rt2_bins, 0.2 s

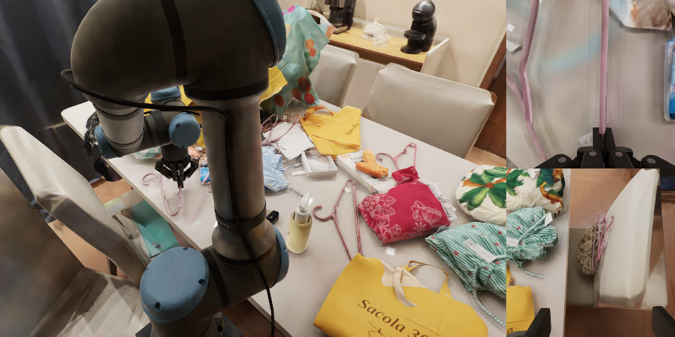R 369 -352 419, 47 2 -88, 1 -100 -2, 88. L 250 675 27, 0 0 -100, 76 -65 0, 4. Camera -119 -4 707, 55 54 -64, 70 -71 1

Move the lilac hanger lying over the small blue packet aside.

0 128 128 128 128 128 128 0 128 128 127 128 128 128 255
